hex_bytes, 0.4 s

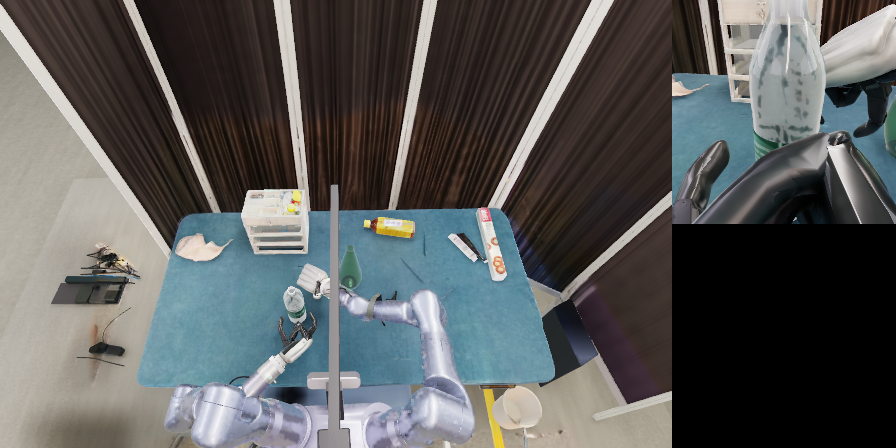R -91 1238 589, -1 100 -1, -88 0 47, 44, tips -20 90 120, -35 126 143, -30 78 86, -50 76 81, -58 75 62. L -145 1187 461, -18 14 97, 98 -1 18, 85, tips 13 75 133, 22 146 143, 26 79 86, 39 79 72, 57 73 66. Camera 1310, -1 82 57, 100 1 0

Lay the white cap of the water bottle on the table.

84C8546058028078037738008008008008008008008008008008008008008008008FA80471A8008008000FE800800800800800800800800800800800800800800800
